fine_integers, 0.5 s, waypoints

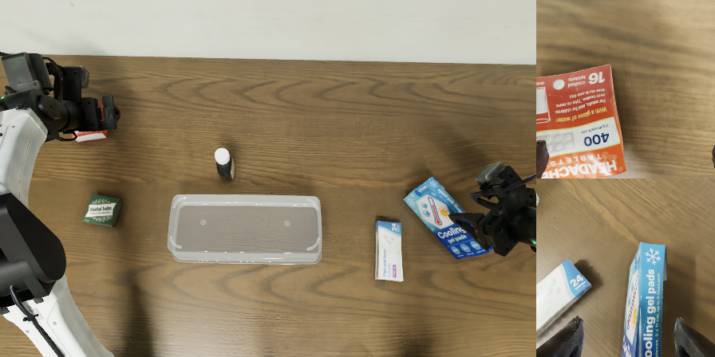R 333 -348 157, 46 42 -78, 68 -74 0, 53. L 550 404 73, 50 -1 -86, 7 -100 6, 94. Camera 160 4 765, 34 1 -94, 3 -100 0
33298,-34751,15692,-25697,-9996,-9034,5336,54950,40374,7265,29967,1308,8066,9417

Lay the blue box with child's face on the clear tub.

32636,-37296,15603,-26750,-9118,-8443,5402,55049,43813,7351,30657,3177,7944,9500
